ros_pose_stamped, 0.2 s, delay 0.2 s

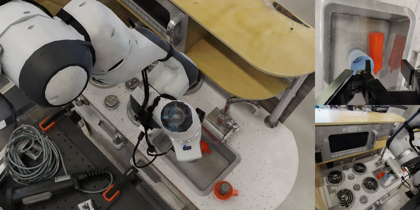R 584 -113 56, 29 9 -95, 94 18 30, 50. Camera 229 -361 1155, 29 32 -90, 74 -67 0
pose: {position: {x: 0.5837, y: -0.1131, z: 0.0561}, orientation: {x: 0.629, y: 0.762, z: 0.128, w: 0.087}}
gripper: {position: 0.0500}

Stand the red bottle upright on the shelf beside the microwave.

pose: {position: {x: 0.5830, y: -0.0893, z: 0.0311}, orientation: {x: 0.633, y: 0.759, z: 0.091, w: 0.123}}
gripper: {position: 0.0496}
